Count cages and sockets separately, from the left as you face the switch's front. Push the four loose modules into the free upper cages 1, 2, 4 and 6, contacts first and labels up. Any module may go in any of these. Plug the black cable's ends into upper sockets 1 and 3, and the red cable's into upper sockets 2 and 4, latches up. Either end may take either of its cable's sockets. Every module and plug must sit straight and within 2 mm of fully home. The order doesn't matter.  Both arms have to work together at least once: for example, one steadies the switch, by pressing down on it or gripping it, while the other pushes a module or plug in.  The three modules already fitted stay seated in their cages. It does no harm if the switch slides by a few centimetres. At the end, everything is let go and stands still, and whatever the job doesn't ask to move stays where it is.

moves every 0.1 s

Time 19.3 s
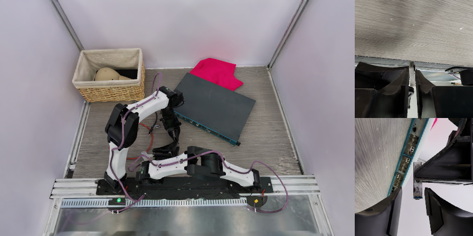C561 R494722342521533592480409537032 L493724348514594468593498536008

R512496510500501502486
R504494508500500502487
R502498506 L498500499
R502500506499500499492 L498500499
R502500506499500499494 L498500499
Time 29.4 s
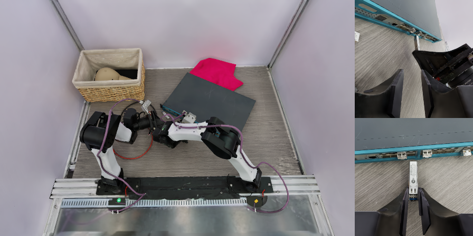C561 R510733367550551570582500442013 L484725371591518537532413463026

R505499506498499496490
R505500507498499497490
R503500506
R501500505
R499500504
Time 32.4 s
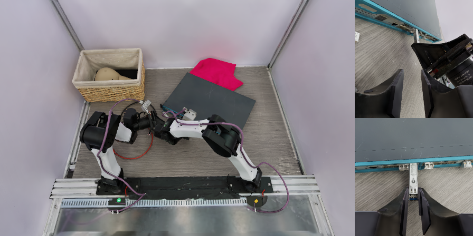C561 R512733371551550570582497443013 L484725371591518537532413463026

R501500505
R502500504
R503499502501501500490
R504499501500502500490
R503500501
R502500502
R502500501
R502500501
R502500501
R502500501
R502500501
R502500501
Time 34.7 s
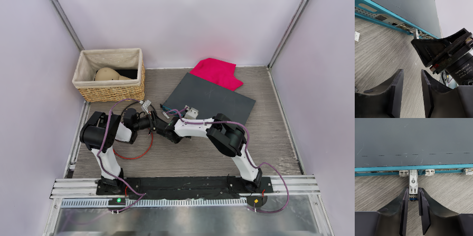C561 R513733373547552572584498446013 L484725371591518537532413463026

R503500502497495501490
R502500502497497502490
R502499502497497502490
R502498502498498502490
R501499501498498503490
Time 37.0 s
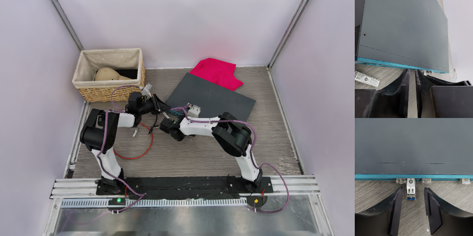C561 R516732374545554572586496449032 L486718397577531556550416477005

R490503490504501500500 L490517551491477516492
R487504487507501501500 L490537529491484512500
R485504486511501501500 L489544508491490509500
R485505488514502500500 L491535501494494506500
R489506494513502499500 L495517501499496504500
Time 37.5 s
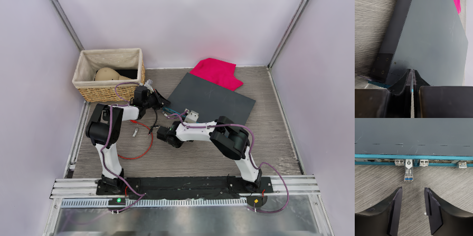C561 R512732367544551574587499450033 L484726407564544563561421493000

R492507499510502498500 L497510501501498502500
R496505504508502499487 L497511500
R496502507507502500487 L498512499
R495503507506501500471 L498508500
R494504507506501500479 L498505500
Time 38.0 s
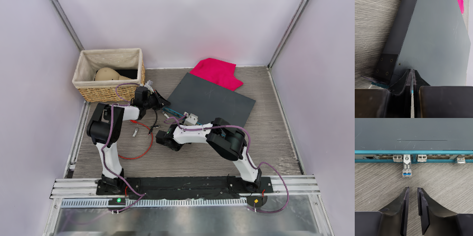C561 R512732366545548575586500449006 L484728408563545563562422494000

R495504508505501499489 L498505499
R497505508504500499500 L498505499
R500504507 L498505499
R502501507 L498505499
R502501506 L498505499
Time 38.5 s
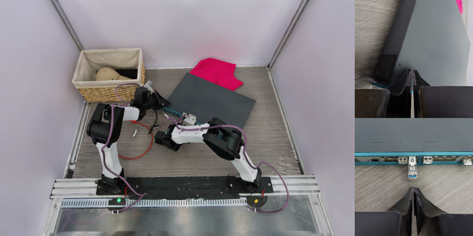C561 R511733368545544577586502449000 L484728408563543564561421493000

R501501503 L498505498
R502502503 L499505498
R503502502 L499505498
R503502502 L499505498
R503501502 L499505498
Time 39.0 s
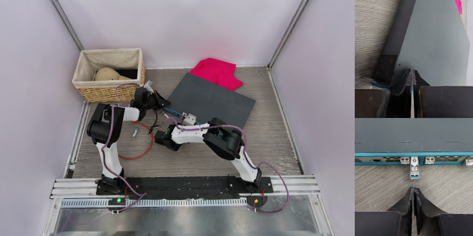C561 R511733369545544578586502449000 L484728408563543565561422492000

R503501501 L499505498
R502500501 L499505498
L499505498
L499505498
L499504498
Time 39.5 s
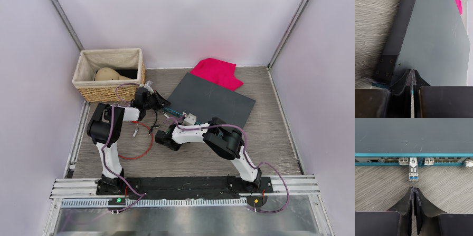C561 R511734369545544577586501449000 L484728408563543565562422492000

L499505498
L499504498
L499504498
L499504498
L499504498
L499504498
R501498501501501500500 L499504498
R502498503 L499504499
R503498505 L499504499
R503498506502501500500 L499504499
R504498508 L499504498
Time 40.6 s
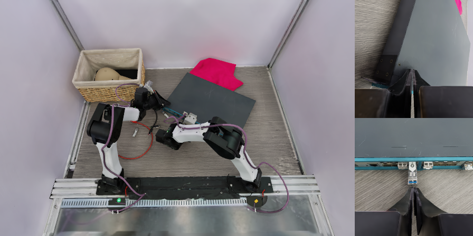C561 R512733370546543577585501448000 L484728408563543565562422492000

R504499509501501500500 L499504499
R504499510501502500500 L499504499
R503498511 L499504499
R503498511501502501500 L499504499
R502499512 L499504499
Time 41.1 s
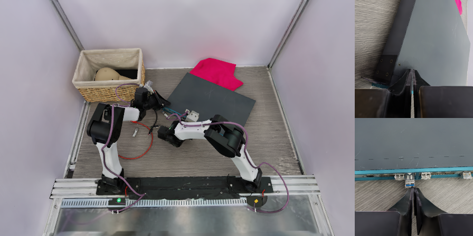C561 R516733374549543576584501446000 L484728408563543565562422492000

R501499510 L499504499
R500499509501501501500 L499504499
R500498507 L499504499
R501498508 L499504499
R501498509 L499504499
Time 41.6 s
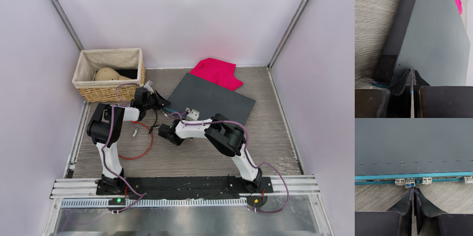C561 R516734375549543576584500446000 L484728408563543565562422492000

R502498509 L499504499
R502498509 L499504499
R502498509502502502500 L499504499
R502498508502503502500 L499504499
R502498508502503502500 L499504499
R502498509502503502500 L499504499
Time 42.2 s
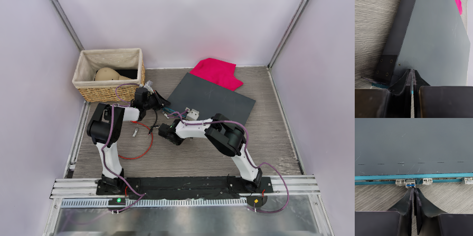C561 R516734375549543576584499446000 L484728408563543565562422492000

R501498508502502502500 L499504499
R500498507502502502500 L499504499
R498497505 L499504498
R498497504 L499504498
R498497504 L499504498
R498498504 L499504498
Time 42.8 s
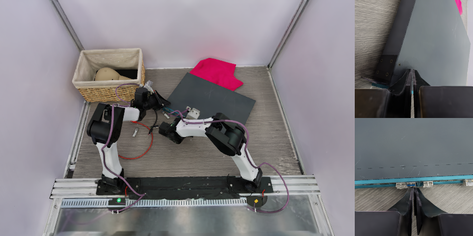C561 R516734376550544575583500445000 L484728408563543565562422492000

R499498503 L499504498
R500499503 L499504499
R501499502 L499504498
R502500502 L499504498
R502500502 L499504498
R502500502 L499504498
R502500502 L499504498
R502500501 L499504499
R502500502 L499504498
R502500502 L499504498
R502500502 L499504498
R501499500 L499496498
R499498498501499499500 L499488498
R497497494 L499474498499503503514
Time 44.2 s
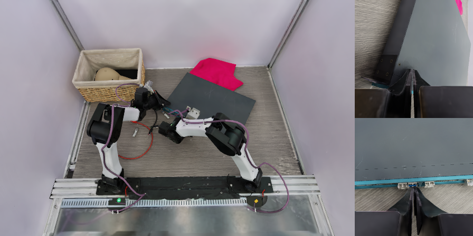C561 R516733377549544575583502444000 L483728408562544565563422492000

R495496491500498499500 L499458497501506504505
R493495488500497499500 L501459495505517510506
R492495484499496498500 L503462494510527514500
R491493480499495498500 L506462497516536516506
R489491476498494498500 L508464495518542516505
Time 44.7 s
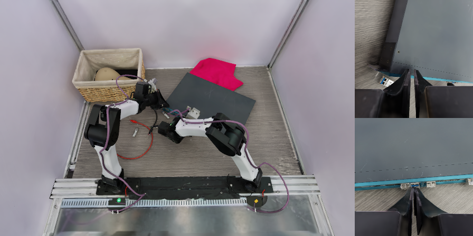C561 R515731377550542576582505443000 L482727403563560550575438479005

R489488474497494497500 L509467495519545516505
R488485470495493498500 L509473495518545516500
R488480469494494498500 L508479493517545516506
R491477469493495498500 L508480492516545515505
R489478469493494496514 L511479491516546515506
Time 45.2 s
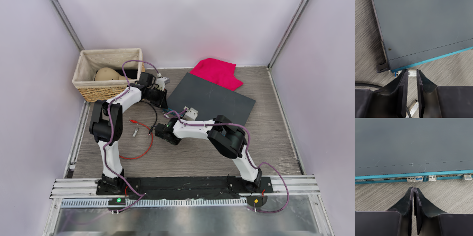C561 R511724374547540579584507446000 L480727399562575523568464436012

R489481467493493493506 L512478492516546514500
R486489464493490489507 L510479494516545514506
R483495463493488486500 L507481496516543515500
R483503464493487483505 L505483497516542516506
R483511466493486481500 L504484498516541517500
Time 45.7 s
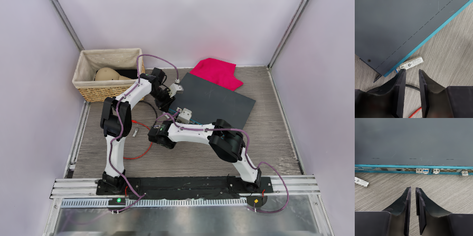C561 R504716368541537583589505454007 L481728394547588499528484405020

R485519467493486479506 L504484499516540517506
R485521468493486478505 L504485501516540517500
R484520469493485478507 L504485503516539517506
R483518469493485478500 L504485504516538516500
R483518469493485477506 L505486505516538516505
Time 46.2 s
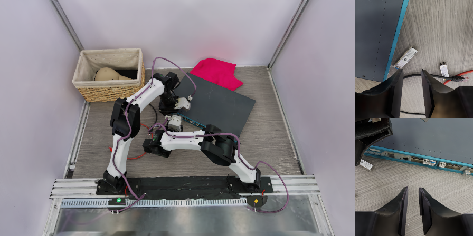C561 R497719364535530589594492466016 L480729389517598491478495403027

R482519470493485478500 L506486506516538516500
R482520470494485477506 L507487508516537516506
R483520469494485477500 L507490508516537516500
R481520470494485478507 L505500506514534515505
R480520470494485478500 L504508506514531514500
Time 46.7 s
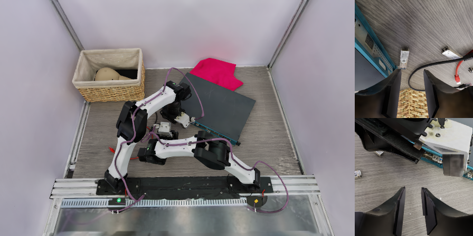C561 R490721359527524593595475479025 L479732386486599498434489426034

R483519472494487481505 L508507512513520505500
R486519475495488483500 L512501519513510497500
R492518477494491486500 L516490523512502490500
R495517480494493488500 L516486522511499489500
R499518480494495489500 L515484518509497488500
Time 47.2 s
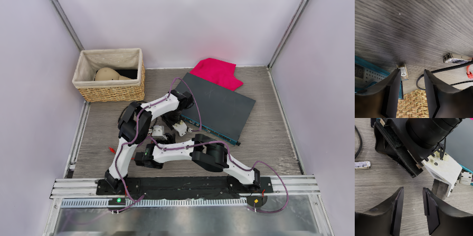C561 R486722357522521595593467486028 L479738386477597505423485438035

R500518480494495490500 L514483516508496489500
R500518480494496491500 L513483514507496489500
R500517480494496491500 L514483513507496489500
R501517482494496492500 L513484512506496489500
R504513487494498493500 L511484510506496491500
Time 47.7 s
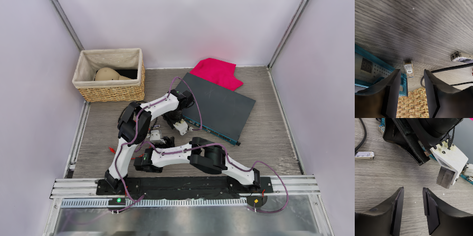C561 R485724353519521596592462490028 L481737388481598509423491437035

R506508494495500496500 L508486506504497493500
R505505498496501498500 L504492504502497496500
R504503500 L502497502500498498500
R503502500
R502500501
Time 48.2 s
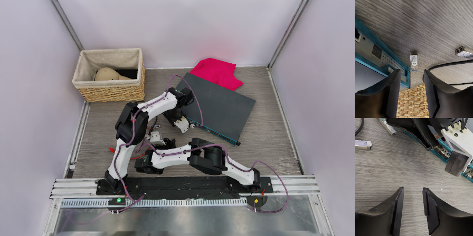C561 R486726352520525595591458492028 L483733389486598512424497435035

hold
R500498501 L499503499
R499497500 L499504499
R499497500 L499504499
R499497500 L499504499
R499497501 L498504498
R499498501 L499504498
R499498501 L499504498
R499498500 L499504499
R499498500 L498510496499499501494
R499498500 L497515494500498501494
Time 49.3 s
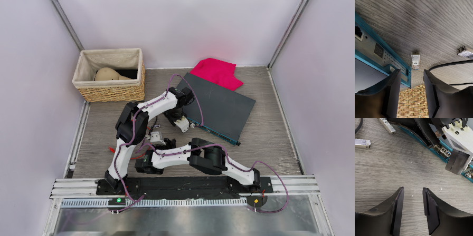C561 R486727351520525595590458492028 L483733390486598512424497435032

R499498501 L497518495500498501495
R499498501 L496521495
R499498501 L497519499
R499498500 L498518500
R499498500 L497517499
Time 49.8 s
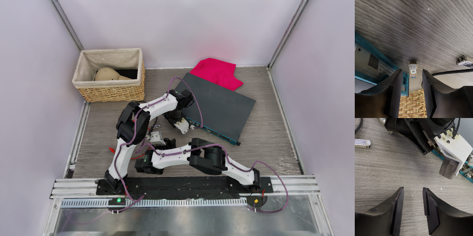C561 R486727351520525595590458492028 L482738389486598511425497434029

R499498500 L497516499
R499498501 L497513499500500500494
R499498501 L497511499500500500494
R499498500 L497509499500500501489
R499498500 L497508498500500501492
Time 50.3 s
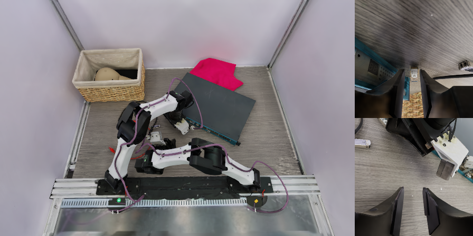C561 R486727351520525595590458492028 L482739389486598512425498434020

R499498500 L497507498499500501491
L497507498500500501495
L497507498500500501493
L497506499500500501495
L497506498499500501487
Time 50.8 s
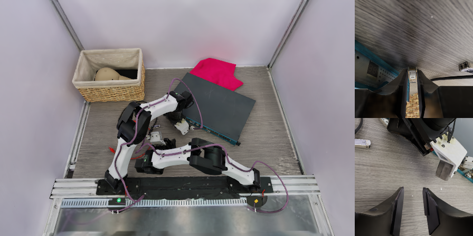C561 R486727351520525595590458492028 L482740389486598512425498434012

L497506498499500501487
L498506498499500501488
L498505498
L498505497
L498505497
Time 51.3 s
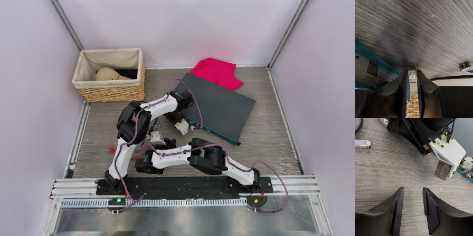C561 R486726351520525595590458492028 L482740390486598513425498434012

L498505497
L498505497
L499505496
L499505496
L499505496
L499505497
L499505496
L499505496
L499505496
L497501494
L496497492
L496484491
L496471491
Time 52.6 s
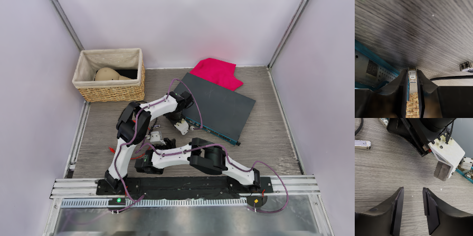C561 R486726352520525595591458492028 L482740390486598513425498434012

L498462488496487499490
L502452486495475497490
L509451487496463494490
L509463483495456494490
L504480475490452496490
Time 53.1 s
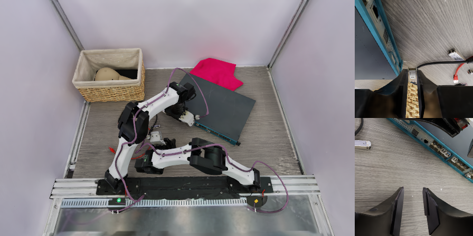C561 R486726352520525595591458492028 L484729387488599506449499414012

L503487471488451497490
L505484473489449496490
L506479475491448495490
L506477476491448495490
L507477476491448495490
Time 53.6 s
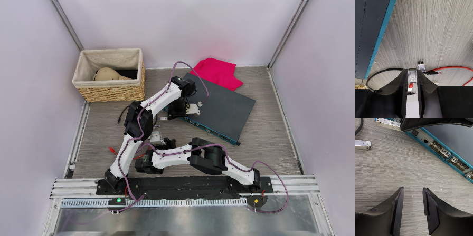C561 R486726352520525595591458492028 L485727380494599490505490401012

L509478476491448494490
L511479477491448494490
L513478478492448494490
L514476479492449493490
R502493503498502503500 L514474479493449493490
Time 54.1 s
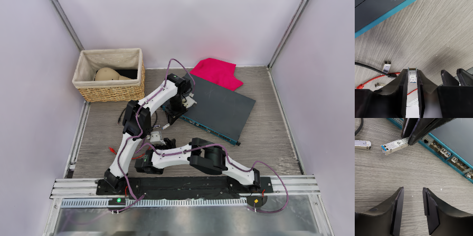C561 R486726352520525595591458492028 L486727372504597477560479422012

R505485507496504505500 L516469482495449491490
R509472513493508510500 L520464487498448490490
R513463518489511513500 L522463490500448489490
R514467516487511512500 L521466494501456490490
R514476510487509508500 L520470497501463491490
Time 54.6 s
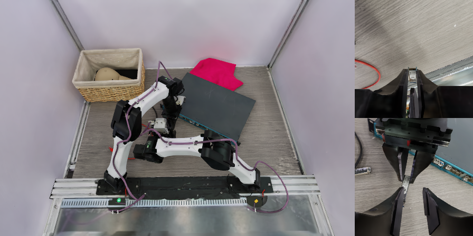C561 R488713359524532592595474484028 L489723364519596478592475469012

R511494500489504502500 L518474503502476492490
R508507495490502497500 L515477504503485493490
R506513492492500495500 L511478505504492493490
R506512493493500495500 L508479504504496494490
R505511494494500496500 L507478503504498494490
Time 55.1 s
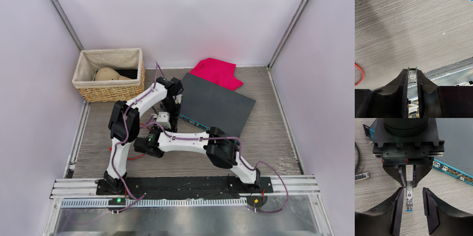C561 R489710360526536590595476482028 L491723364523595480595473484012

R504511494494500496500 L506477503505498494490
R504510495495500496500 L506479503505499495490
R503509496496500497500 L504483503504499496490
R502507498498500498500 L503492502
R501506499 L502499502
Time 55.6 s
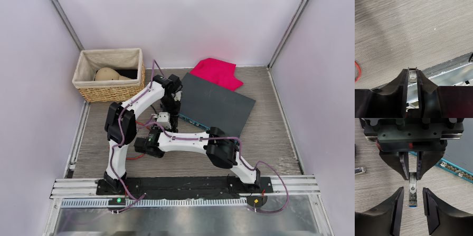C561 R490711358527540588595474483028 L493717365528595485594469484012

R501504499 L502501502
R501504500 L501502502
R500504500 L501502502
R500504500 L501503501
R500504500 L500503501
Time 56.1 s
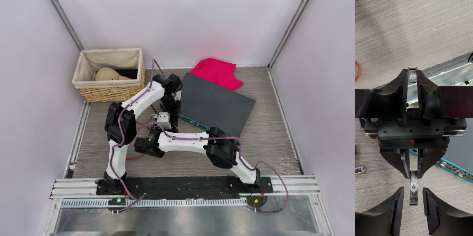C561 R490712358527540588595473483028 L493716365529595485594469484012

R500503500 L500503501
R500502500 L500503500
L500504500
L500504500
L500504500
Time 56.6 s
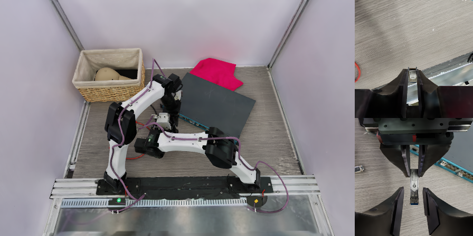C561 R490713358527540588595472483028 L493716365529595485594469484012

L500504500
L500502500
hold
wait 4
R503507500499500499507
R505514499498501498507
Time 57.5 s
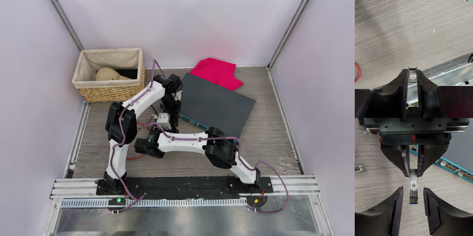C561 R491713358528540587594471483032 L493717365529595485594469484012

R507519500
R505519503
R502515504500501502485
R499509505500500504485
R497503504500500504486
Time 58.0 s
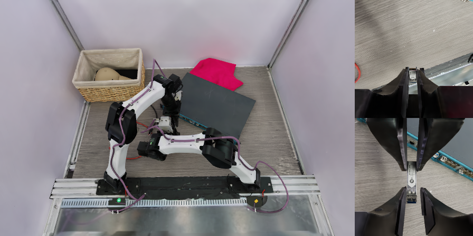C561 R493720357529540587593468484020 L493717365529595485594469484012

R498500504500500503500
R497495504500501504492
R497494504500501504494
R497494504500501504485
R498494504500501503487
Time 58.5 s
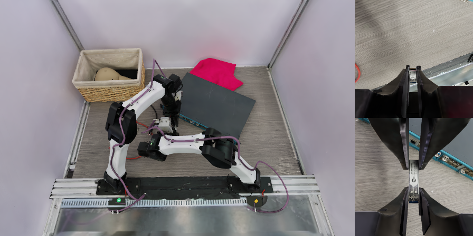C561 R493720358528540587594468484013 L493717365529595485594469484012

R498494504500501503488
R498494504500501503488
R498494504500501503490
R498494504500501503490
R498494504500501503490
R498494503
R498495502
R498495502 L499501499
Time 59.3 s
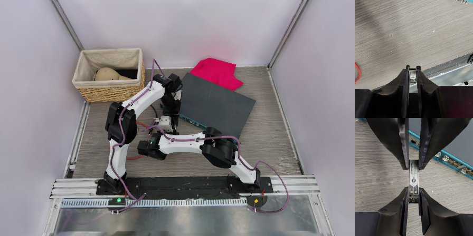C561 R493720358528541587594469484013 L493717366529595485594469485012

R498495502 L499501499
R499495502 L499501499
R499495502 L499501499
R499495501 L499501499
R499495501 L499501498
R499495501 L499501498
R499496501 L499501498
R499496501 L499501498
R499496501 L499501498
R499496501
R499496501
R499496501 L499501498
R499496501
R499496501 L499501499499500500514
R499496501 L499501499500500500514
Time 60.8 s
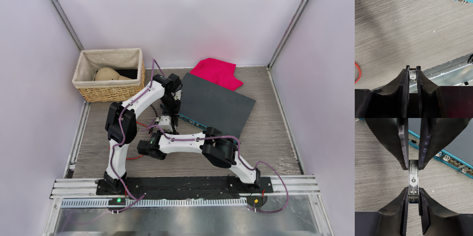C561 R492719358528541587594470484013 L493717366528595485594469485018

R499496501 L499501499500500500513
R502504498 L501498501
R504515495496499495490 L503495504
R504519495495499494490 L503495504
R504519495495499494490 L503495504
